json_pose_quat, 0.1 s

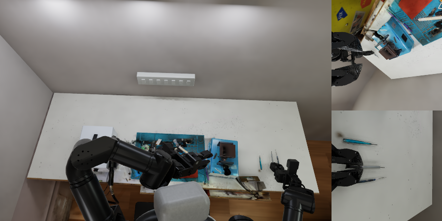R 392 -599 25, 66 -3 -75, -2 -100 2, 7. L 328 -156 336, 34 -70 -63, 65 -31 70, 29. Camera 65 32 1353, 45 3 -90, 5 -100 -1
{"right": {"position": [0.392, -0.599, 0.025], "rotation": [0.012, 0.935, -0.005, 0.355], "gripper": 0.007}, "left": {"position": [0.328, -0.156, 0.336], "rotation": [0.430, 0.809, 0.400, -0.001], "gripper": 0.029}}

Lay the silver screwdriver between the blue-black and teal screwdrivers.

{"right": {"position": [0.392, -0.599, 0.014], "rotation": [0.012, 0.935, -0.005, 0.354], "gripper": 0.000}, "left": {"position": [0.328, -0.155, 0.336]}}
